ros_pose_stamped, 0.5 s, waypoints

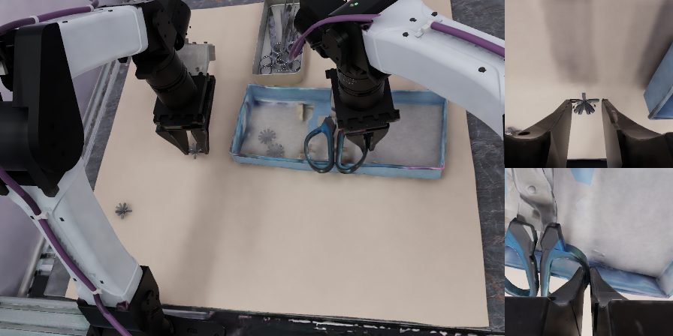R 328 61 53, 20 8 -98, 28 -96 -2, 8. L 307 334 35, 5 1 -100, 9 -100 0, 28. Camera -82 -29 703, 45 32 -84, 24 -94 -23
right_pose: {position: {x: 0.3282, y: 0.0609, z: 0.0532}, orientation: {x: -0.984, y: -0.137, z: -0.107, w: 0.024}}
right_gripper: {position: 0.0076}
left_pose: {position: {x: 0.3070, y: 0.3337, z: 0.0352}, orientation: {x: -0.999, y: -0.046, z: -0.026, w: 0.003}}
left_gripper: {position: 0.0277}

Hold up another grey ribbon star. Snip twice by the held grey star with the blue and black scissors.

right_pose: {position: {x: 0.3272, y: 0.0598, z: 0.0568}, orientation: {x: -0.984, y: -0.138, z: -0.108, w: 0.024}}
right_gripper: {position: 0.0000}
left_pose: {position: {x: 0.3070, y: 0.3337, z: 0.0352}, orientation: {x: -0.999, y: -0.047, z: -0.026, w: 0.002}}
left_gripper: {position: 0.0267}
